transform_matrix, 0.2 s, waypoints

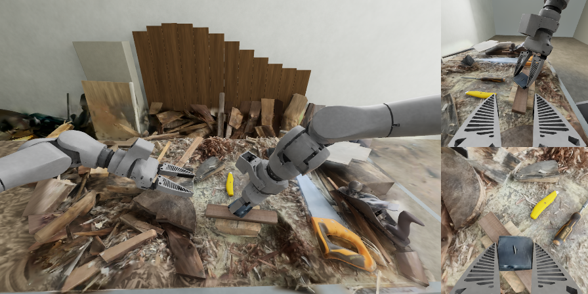R 294 -44 99, 32 28 -90, 67 -74 1, 69. L 311 127 177, 8 -87 -49, -100 -9 0, 73. Base. Camera -114 23 605, 83 0 -55, 0 -100 0
right matrix: 0.667 0.673 0.321 0.294 0.610 -0.740 0.284 -0.044 0.429 0.006 -0.903 0.099; gripper: 0.069
left matrix: 0.043 -0.996 0.080 0.311 -0.484 -0.091 -0.870 0.127 0.874 -0.001 -0.486 0.177; gripper: 0.073
base: 0.000 0.000 0.000

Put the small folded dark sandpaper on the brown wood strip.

right matrix: 0.667 0.673 0.321 0.293 0.610 -0.740 0.284 -0.044 0.429 0.006 -0.903 0.090; gripper: 0.029
left gripper: 0.074
